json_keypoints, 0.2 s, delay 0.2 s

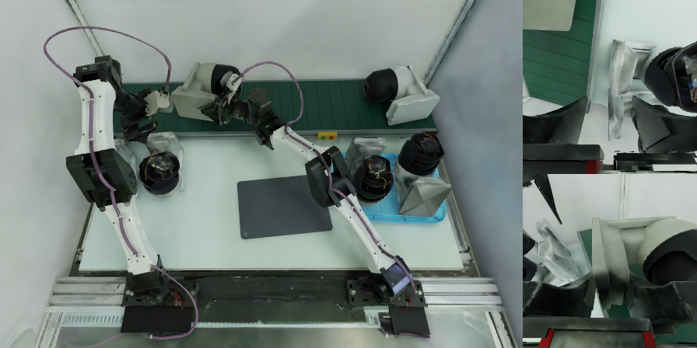R 541 198 163, 38 92 6, 93 -38 -3, 42. L 437 379 185, 23 -30 -93, -96 -23 -16, 77. Camera -175 8 951, 51 2 -86, 1 -100 -2
{"right": {"points": [495.4, 86.7, 155.4, 511.9, 209.3, 163.8, 569.5, 185.8, 162.2]}, "left": {"points": [410.1, 415.5, 296.6, 390.8, 367.9, 177.8, 483.7, 390.3, 193.2]}}

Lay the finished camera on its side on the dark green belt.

{"right": {"points": [502.5, 89.2, 126.7, 533.8, 204.8, 138.4, 552.6, 198.1, 137.2]}, "left": {"points": [414.9, 404.1, 265.8, 388.1, 360.7, 150.4, 465.1, 369.4, 155.4]}}
